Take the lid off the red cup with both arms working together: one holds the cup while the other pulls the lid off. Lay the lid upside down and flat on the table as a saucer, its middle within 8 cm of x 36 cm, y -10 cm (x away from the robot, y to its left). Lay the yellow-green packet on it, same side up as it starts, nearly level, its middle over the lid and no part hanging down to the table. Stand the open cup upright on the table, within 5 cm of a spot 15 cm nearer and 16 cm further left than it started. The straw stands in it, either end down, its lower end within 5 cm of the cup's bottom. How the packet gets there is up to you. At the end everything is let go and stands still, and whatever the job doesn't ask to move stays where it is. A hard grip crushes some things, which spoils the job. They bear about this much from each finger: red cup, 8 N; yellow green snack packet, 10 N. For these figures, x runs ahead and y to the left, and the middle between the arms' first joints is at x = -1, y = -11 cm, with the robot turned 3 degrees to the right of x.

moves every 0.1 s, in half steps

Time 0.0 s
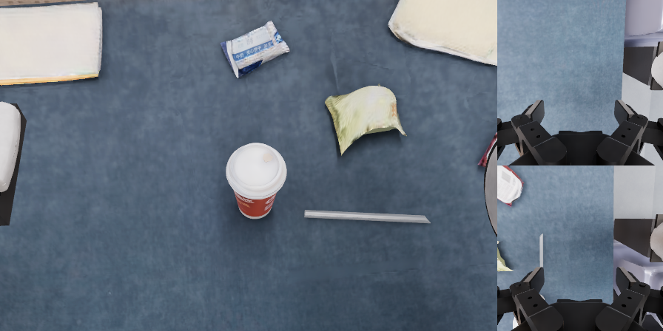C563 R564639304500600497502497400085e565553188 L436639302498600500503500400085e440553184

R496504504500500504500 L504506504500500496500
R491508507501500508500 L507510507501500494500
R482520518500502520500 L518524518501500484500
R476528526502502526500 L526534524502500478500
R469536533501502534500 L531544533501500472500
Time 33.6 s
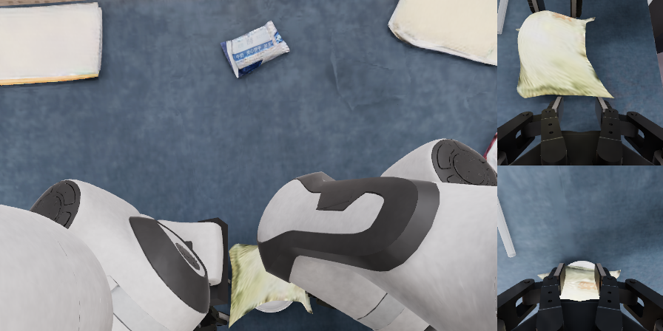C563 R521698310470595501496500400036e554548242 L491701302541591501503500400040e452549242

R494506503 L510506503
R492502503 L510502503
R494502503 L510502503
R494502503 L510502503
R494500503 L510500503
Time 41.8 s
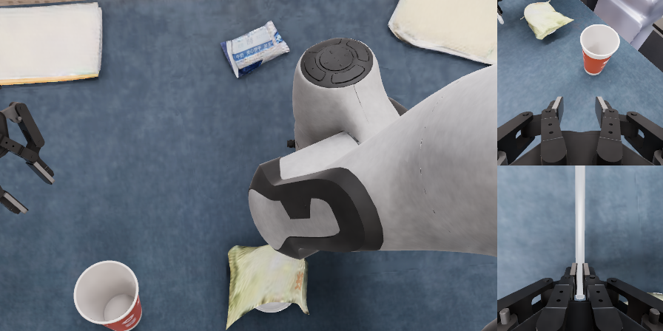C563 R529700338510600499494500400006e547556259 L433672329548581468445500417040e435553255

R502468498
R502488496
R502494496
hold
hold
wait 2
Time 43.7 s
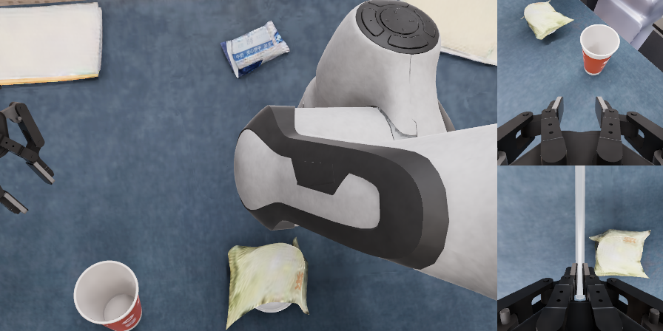C563 R512676330478598499497498400006e557547240 L433671329548581468445500417040e435553255

R432418472500498540494
R433420468501498538494
R431420468501496538494
R432418470501496538494
R432420472499498538494
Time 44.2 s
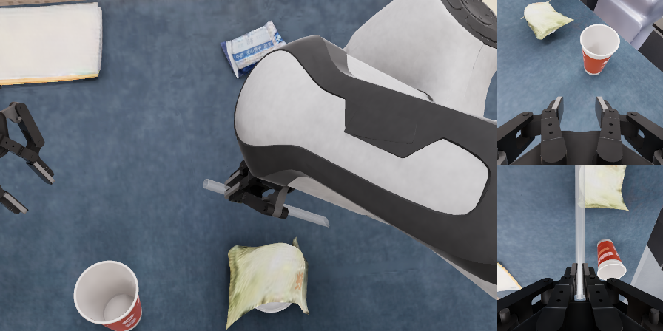C563 R494653322446584498500498400006e565545226 L433671329548581468445500417040e435553255

R434426472499498538494
R434442472501496534494
R436452472501498532494
R436472472501498528494
R438482474502498526494
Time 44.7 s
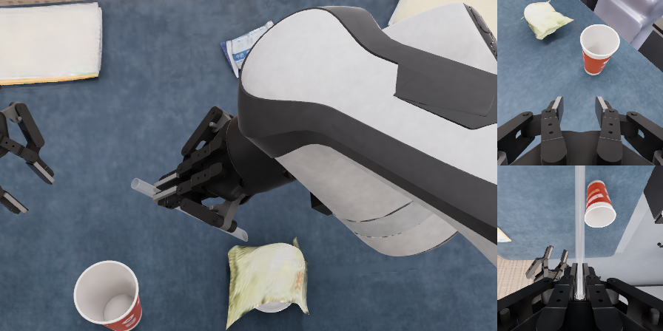C563 R476640314424564496504498400006e568545222 L433671329548581468445500417040e435553255

R438494474500500524494
R438496476502500524494
R438498476502500524494
R438498478502500522494
R436498478502500522494
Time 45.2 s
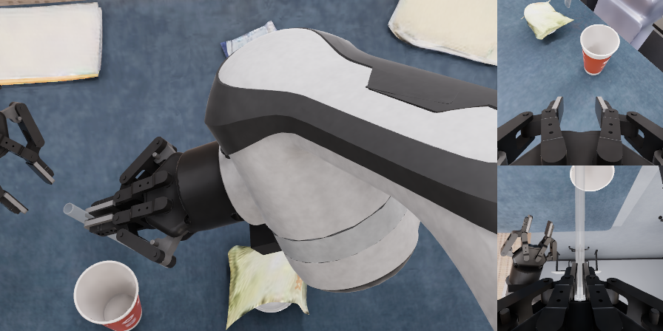C563 R460639306412547495505499400006e565545225 L433671329548581468445500417040e435553255

R436496478500500522494
R445506481500500520494
R455516486500500518494
R471532491501500514494
R480544494501500508494
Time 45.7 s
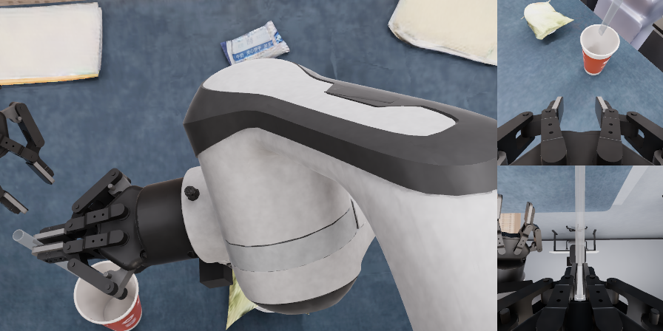C563 R448643301406533494506499400006e558546231 L433671329548581468445500417040e435553255

R496556502
R502562502
R506568505
R506562505
R503538506
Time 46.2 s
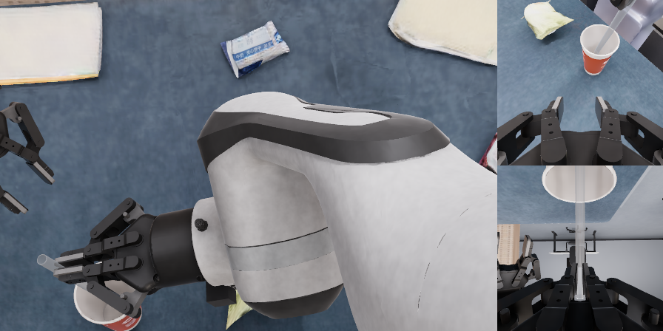C563 R449659300405532494506499400006e550548240 L433671329548581468445500417040e435553255

R501528506
R501528506
R502538504
R499522506
R499514506
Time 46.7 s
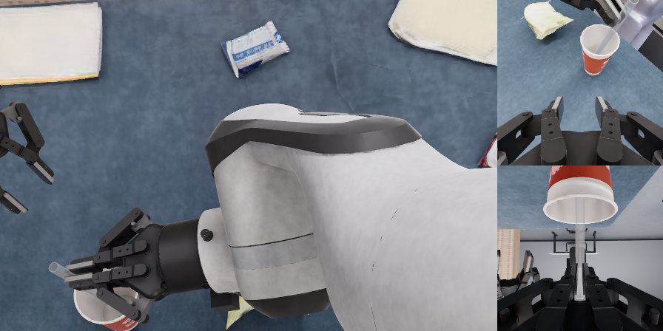C563 R450665301405532494506499400006e546550244 L433671329548581468445500417040e435553255

R500514504
R502520502
R502516504
R499510506
R499510506
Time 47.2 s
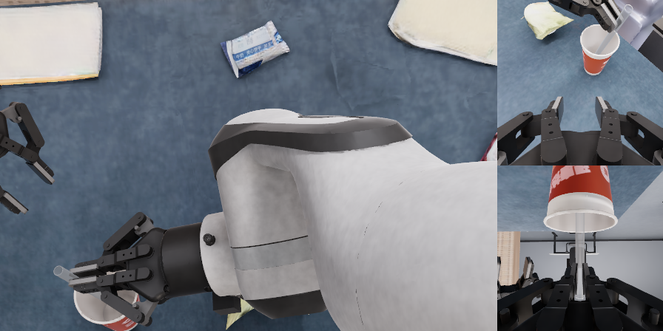C563 R450669301405532494506499400006e544551246 L433671329548581468445500417040e435553255

R500514504
R500512504
R500508504
R497502506
R497502506
R500502504
R500502504
R500502504
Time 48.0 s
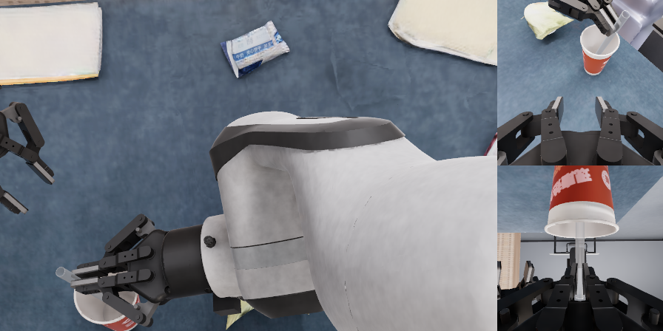C563 R450670301405532494506499400006e543552247 L433671329548581468445500417040e435553255

hold
hold
hold
hold
hold
R500500500500500500540
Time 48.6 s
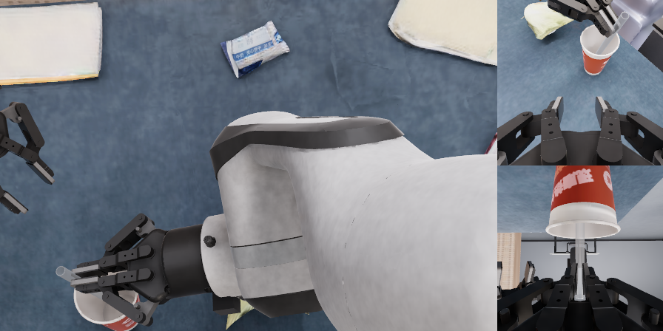C563 R450671301405532494506500400007e543552247 L433671329548581468445500417040e435553255

R500500500500500500540
R506496501500500500540
R512492501500500500540
R528480501500500500540
R542470498500500500540
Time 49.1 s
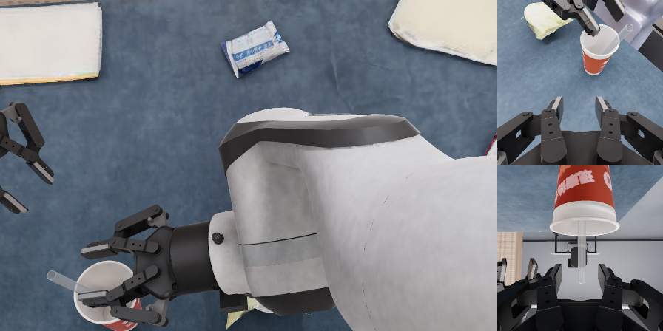C563 R454668302405532495505500400049e546551246 L433671329548581468445500417040e435553255

R554462499500500502540
R558462499500498502532
R552466501498498500523
R546468500498498498514
R528478497500498500505
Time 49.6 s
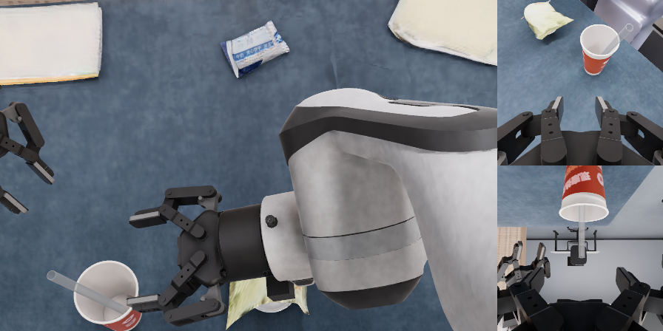C563 R466659303405531495506500400085e556547238 L433671329548581468445500417040e435553255

R520488496
R508496497
R504496496
R502498498
hold
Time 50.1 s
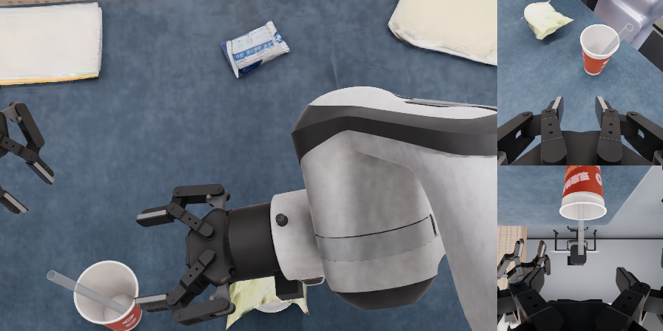C563 R468659303405531494506500400085e557547237 L433671329548581468445500417040e435553255

hold
hold
hold
hold
hold
hold
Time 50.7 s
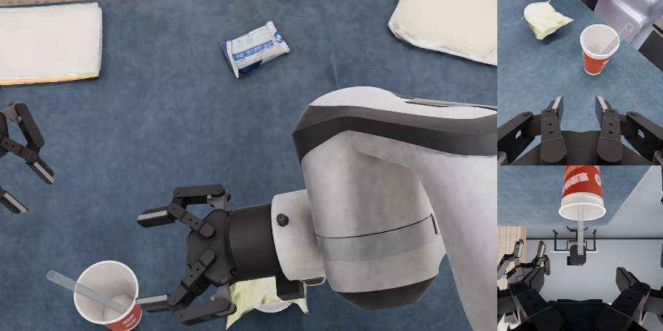C563 R468659302405531494506500400085e557547237 L433671329548581468445500417040e435553255

hold
hold
hold
hold
hold
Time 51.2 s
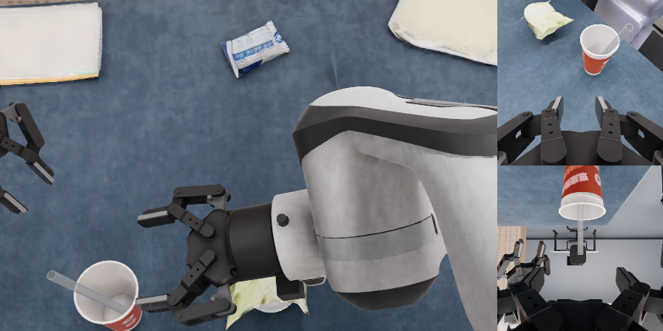C563 R468659302405531494506500400085e557547237 L433671329548581468445500417040e435553255

hold
hold
hold
hold
hold
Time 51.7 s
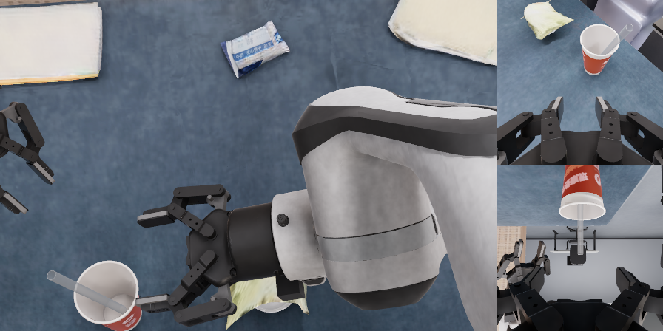C563 R468659302405531494506500400085e557547237 L433671329548581468445500417040e435553255

done
